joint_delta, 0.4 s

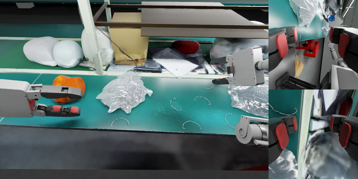R joints 153 -83 95 72 9 -91 74, 819 -539 62, 72 6 -69, 68 14 72, 106. L joints -98 -42 81 -101 -116 85 -25, 493 260 136, 19 -93 -33, 1 -33 94, 106. Torso joints 401. Base. Head 0 46. Camera 137 1 601, 69 0 -72, 1 -100 0

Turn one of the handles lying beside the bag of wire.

R506522499480551505460499 B500500500
